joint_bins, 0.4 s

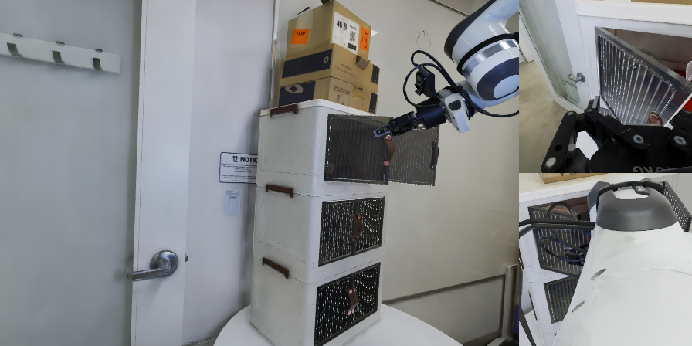R joints -15 -19 -7 -139 84 143 74, 566 -126 720, 83 36 -43, 39 -92 -1, 87. Camera 152 570 628, 82 -57 -4, -57 -82 5

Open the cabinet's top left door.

132 106 140 109 138 143 132 255
